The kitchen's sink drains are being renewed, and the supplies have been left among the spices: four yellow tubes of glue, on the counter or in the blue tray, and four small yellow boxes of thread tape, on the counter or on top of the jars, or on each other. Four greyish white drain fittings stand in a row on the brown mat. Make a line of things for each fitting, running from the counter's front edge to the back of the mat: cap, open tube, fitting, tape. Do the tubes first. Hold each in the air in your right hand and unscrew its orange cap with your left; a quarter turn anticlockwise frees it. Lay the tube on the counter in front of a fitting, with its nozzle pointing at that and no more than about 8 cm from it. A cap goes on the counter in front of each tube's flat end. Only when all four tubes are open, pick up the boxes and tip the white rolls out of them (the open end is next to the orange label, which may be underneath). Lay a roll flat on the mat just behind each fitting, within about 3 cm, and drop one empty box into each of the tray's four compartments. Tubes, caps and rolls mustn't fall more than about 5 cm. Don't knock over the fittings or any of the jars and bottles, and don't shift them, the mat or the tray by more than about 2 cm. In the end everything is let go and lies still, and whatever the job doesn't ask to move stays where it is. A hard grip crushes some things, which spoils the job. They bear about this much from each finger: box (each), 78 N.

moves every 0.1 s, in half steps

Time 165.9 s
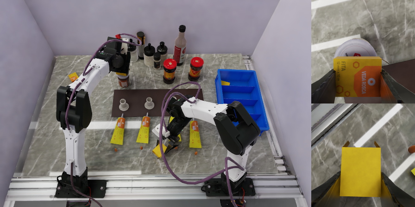C558 R506720333439551439430500571042 L460706430517575564597500475051

R541410595495530489490 L567460385517600497490
R545416613497536488490 L576462365520612494490
R548432626498538485490 L580474353522618493490
R549452634497542483490 L582494342517622494490
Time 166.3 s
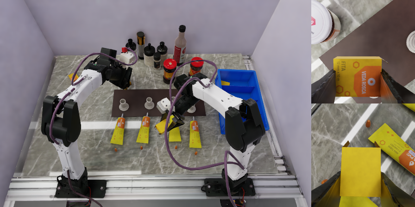C558 R510703354428552455445495583042 L465706409544575550577498436051

R550482646494544483490 L580506334515624493490
R552504654494546483490 L583514325512626493490
R550522662495548484490 L579518313509626492490
R551534667498550485490 L573520308506626491490
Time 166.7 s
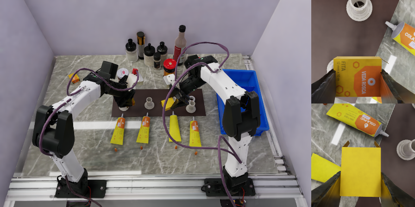C558 R515699379421555473465496594042 L474709386564574522533500406051

R548552670501550487490 L569520305504624491490
R545566677506550487490 L566520305501622490490
R543582662508544490490 L562522302501620490490
R538592646508538490490 L558522303498618489490
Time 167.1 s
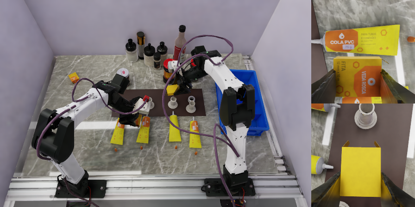C558 R521707401419557491487497599042 L483714361565575486478501403051

R532594607509526492490 L553520303495616489490
R525590581508518490490 L551518307495614489490
R523582552507512484490 L546526322493602488490
R523578533503510479490 L540536335490592492490
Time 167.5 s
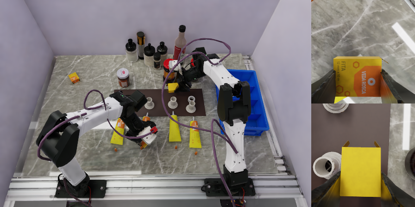C558 R523717411420560498494495600042 L493717337550575457431505428051

R523578521501508471490 L529552378487566494490
R519580512499508468490 L524560411487546494490
R513572506497506473490 L510562441485526495490
R504560502497502481490 L508558457487516494490
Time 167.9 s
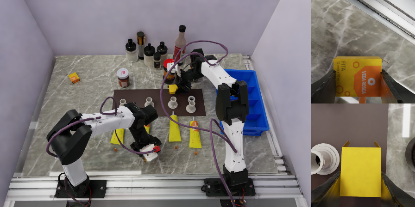C558 R524722412426567500496495600042 L496726326538575446416503445051

R506550501498502485490 L504550462488510496490
R512544504497502488490 L500544460486508497490
R513540506498504489490 L500528462486508497490
R513538506499502491490 L500516467486506497490
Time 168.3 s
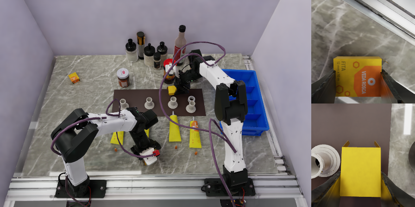C558 R523724412427568500496496600042 L495731325537575445416502446051

R513536506499502491490 L501506468486506497490
R513534506499502491490 L501504468486506497490
R510532505498502494490 L500504467486506497490
R508522505 L500504467486506497490
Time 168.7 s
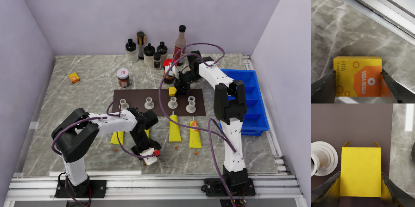C558 R524727412429570500496497600042 L496732324537574444415502447051

R504510502 L500502469487506499490
R502504499 L499500477490504499490
L499498487493502500490
R500500496 L496498493
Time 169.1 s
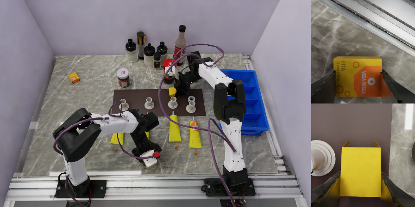C558 R525728413430571500496497600042 L496732321537571440414502449051

R500498496 L495500496
L494500499
R500496500 L496500500
R500496500
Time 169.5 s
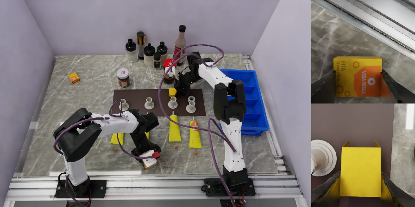C558 R525729412430571500496497600042 L496732321536570439414500449051

R500494500
R499494498
R499496498
R499496498
R499496498
R498494501
R498494501
R498494501
R498494501
R498494501
R498494501
R498494501 L501500502502500499531
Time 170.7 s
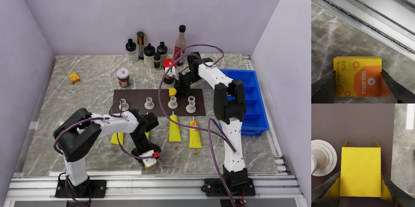C558 R525729412430571499496497600042 L496732321536570439414500449051

R498494501 L501500502502500499531
R498494501 L501500502502500499529
R498496501
R500496500
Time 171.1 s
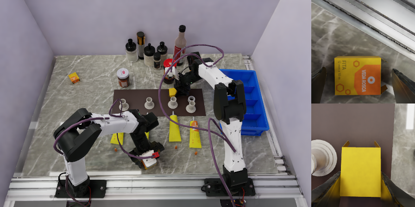C558 R525729412430571499496497600042 L496732321536570439414500449080

R498496501
R500496500
R505500497499502484490 L497490499500500500500
R512504493498504466490 L493478497499500503500
R513504494497506450490 L491460494498500504500
R511502495498506440490 L491444494
R511506495496506434490 L485430510500492507500
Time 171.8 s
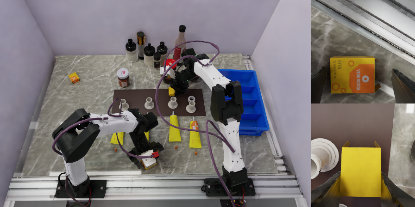C558 R523724412442582501495495600042 L494729320535570438414497449080

R520522490491508430490 L477424524504486510500
R529538482486510426490 L449436554507466522500
R534542476485510424490 L424448586510446534500
R526536486490508443490 L402462611511428540500
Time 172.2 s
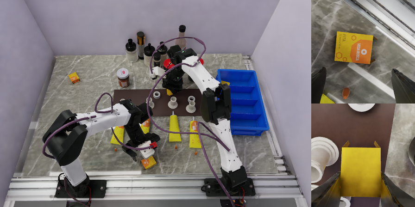C558 R521724412466594501494496600042 L489721328539574446423494436080

R512528497496506460490 L394468624513420544500
R518522505499504479490 L387472628512412542500
R520520513502504492490 L385472629511408540500
R534520512502502499490 L383472633512402537500
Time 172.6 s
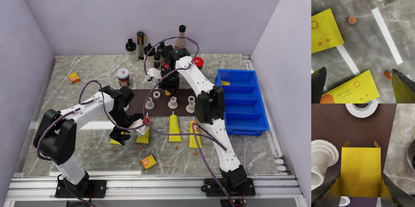C558 R519724412473596501493497600042 L472718347543584468459486410080

R540518510499502503490 L384472635511400536500
R545502512503502508490 L384474639510398531495
R541476519509500514490 L387478642513394528495
R537464517511498517490 L386488645510392524495
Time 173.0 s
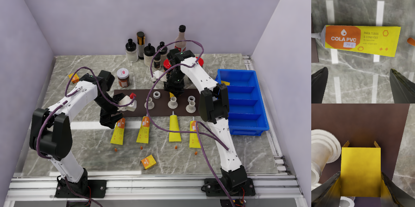C558 R526728411470595497495501600042 L454715367541591493510488401076

R534464516511498517490 L385494644511390521500
R536466505506498510490 L386494645512390519500
R540468496500498504490 L384490646515388516500
R533468500503498501490 L384490646519388514500
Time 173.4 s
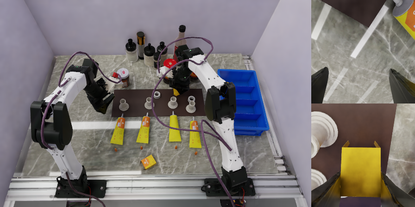C558 R530724412465594500496499600042 L439715383532594511553492416075

R527470502504500500490 L383490645519386512500
R519472504 L382490643523386509500
R515474505507500500490 L380490644524384508500
R512476504 L378490643528384506500
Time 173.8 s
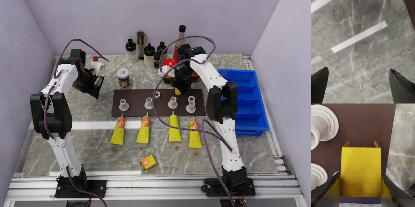C558 R532723412464593500496499600042 L421715403514594531591500459075

R512480504 L378490643529384505500
R514484503 L375492640531384504495
R514488503 L373492637533382503495
R513490501 L373494632535382504495
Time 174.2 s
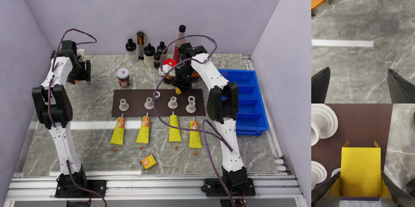C558 R532721413464593501496497600042 L405717422494591541600503509071

R510494501 L371496626535382504500
R504500500 L392494606534410505500
R502506499 L413494583528438506500
R502506499 L444492542518464505500
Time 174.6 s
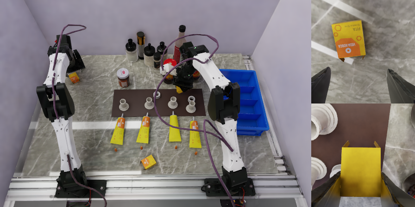C558 R533719413463593502496496600042 L393719437477585547589499546070

R502506499 L462486526511478507500
R502506499 L472484513509486506500
R500506500 L472484513509488506500
R500506500 L474488512507488507500
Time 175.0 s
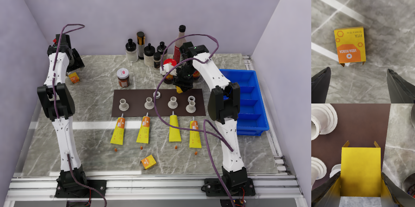C558 R533719413464593502496496600042 L392719438475585547587498549070

R500506500 L474488512507490507500
R500506500 L476488510507490507500
R499506498 L482492509506494506500
R499506498 L486496509505496504500
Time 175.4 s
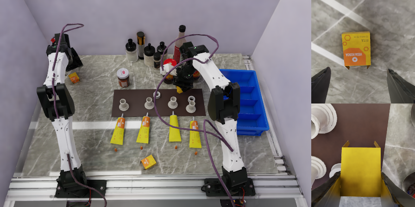C558 R534720413464593502496496600042 L389718438471583547585500553070

R499506498 L494496509
R499504498 L500498507
R499504498 L502500506
L502500503
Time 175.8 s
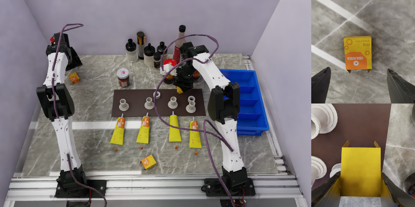C558 R534720413464593502496496600042 L388717439470582548585500553070

hold
hold
L504502500
L504502500
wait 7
R474502500497498514490 L496524512504496500500
R451502500494496525490 L488548526509494499500
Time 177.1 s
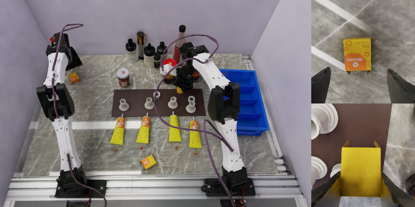C558 R533720412463593501496497600042 L388717440469581550584499554070

R427502501493494538490 L489566524507494500500
R412504506493494545490 L490582511500494500500
R398504510494494551490 L492576498496494498500
R389498515496494554490 L491556496
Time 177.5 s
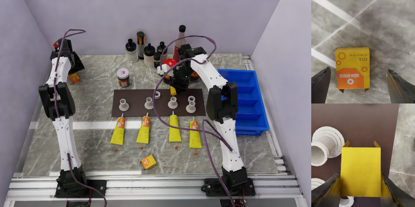C558 R524722411449586496493501600042 L388728442470582549584499554070

R410506522500496545490 L492534495498496501500
R432516524503496531490 L491524494
R457530518501498521490 L491516494
R474540507497500514490 L492518491496496500500
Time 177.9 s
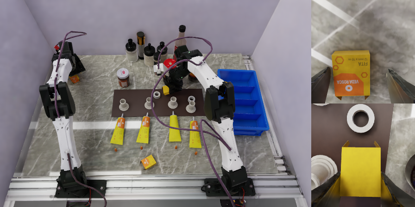C558 R517725413439579495492500600042 L388731442470582549584498555070

R479534501495500510490 L493512488
R483524499495500508490 L492508491
R482512505498500508490 L492506491
R483506503498500508490 L492502491
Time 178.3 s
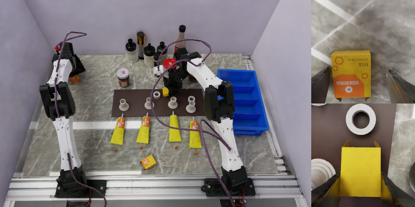C558 R516727413439579495492501600042 L388732442470582548584499555070

R484506501498500508490 L492502491
R484506501498500508490 L492502491
R486508500497500507490 L493502493
R490506499 L493502493
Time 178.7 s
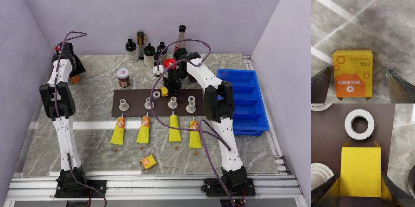C558 R515728413437577494492501600042 L388733441469582547583499556070

R494506499 L495500496
L496500498
R499494503
R500494504
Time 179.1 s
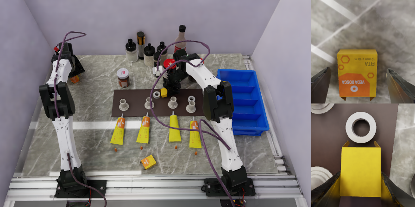C558 R514729413436577493492502600042 L387733441468583546583500556070

R502494503
R502494503
R502494503
R502494503
R502494503
R499494503
R499494503
R501496502
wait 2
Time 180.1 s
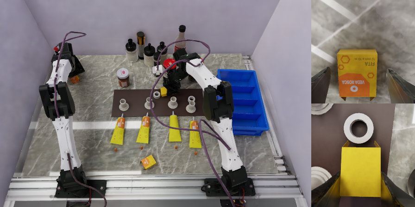C558 R514728413436577494492501600042 L387733441468583546583500556070

hold
L501500502502500499460
L501500502502500499460
L501500502502500499460
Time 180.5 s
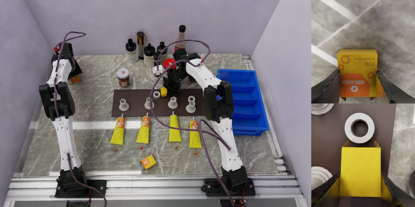C558 R514728413436577494492502600042 L387733441468583546583500556042

L501500502502500499460
L501500502502500499460
L501500502502500499460
R493502500 L502492496500500500490
R487504501 L503486493497502499490
R481504500 L504472491
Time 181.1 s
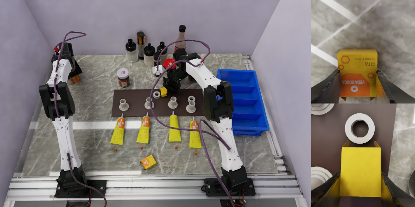C558 R514728413436577493492501600042 L387733441468583546583500556042

R476504499 L504458488494502499490
R473506498 L507442484497492499490
R472506501 L507432481500482500490
R473506505 L516446454502452499490
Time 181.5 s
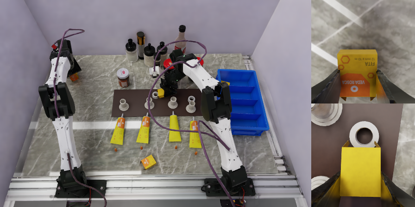C558 R510728411436577492490503599042 L387729440467583544580499560042

R475504509 L526448432504426500490
R474504512 L538446403506406501490
R474502512 L558442386506396501490
R473504510 L566442376504392502490
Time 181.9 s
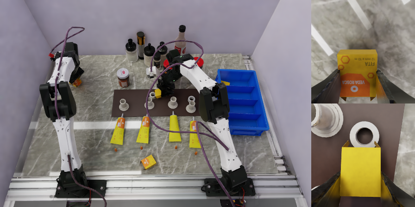C558 R506728411436576491490503599042 L393727428454585527550499587042

R473504510 L563452363500388504490
R478504509 L559462354496386505490
R481504512 L557470343492386505490
R490504514 L550476362494402506490
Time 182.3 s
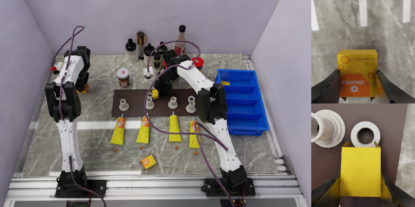C558 R503728410436576491490503599042 L404725413448586502501498600042

R495504515 L544478382495418508490
R497506514 L527492419498448508490
R499506513 L517504449500470507490
R499506513 L510514463497486507490
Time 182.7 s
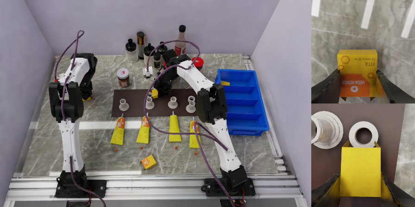C558 R503728411436577492491503600042 L409729404448585487474498596042

R497506511 L506516472499494506490
R498504508 L507514477496498505490
R498502504 L506514472493502504490
L506500475493502504490
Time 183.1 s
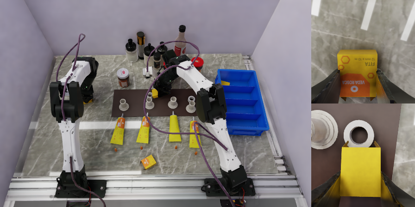C558 R503729412437577493492502600042 L409733403448584486471498596042

R498496501 L506498475493502504490
R498496501 L506498475492502503490
R500496500 L506498475492502503490
R500496500 L506498475492502503490
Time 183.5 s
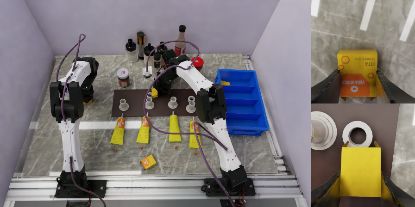C558 R503729412437577494492501600042 L409733403448584487471497596042

L506498475492502503490
L507500477489502502490
L506498480491502501490
L504498483490502499490
